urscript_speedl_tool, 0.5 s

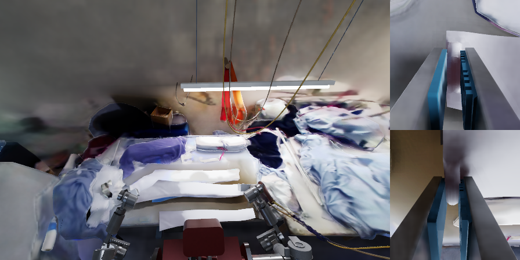R 363 1183 585, 1 88 48, -100 0 1, 8. L -455 1187 503, -17 93 34, 87 -1 49, 8. Camera 1249, 0 71 70, 100 0 0

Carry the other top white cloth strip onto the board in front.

speedl(in_tool([0.163, -0.022, -0.008, 0.03, -0.01, 0.04]), a=5) # right
rq_move(255) # right
speedl(in_tool([-0.105, -0.030, 0.033, -0.02, 0.00, 0.06]), a=5) # left
rq_move(255) # left
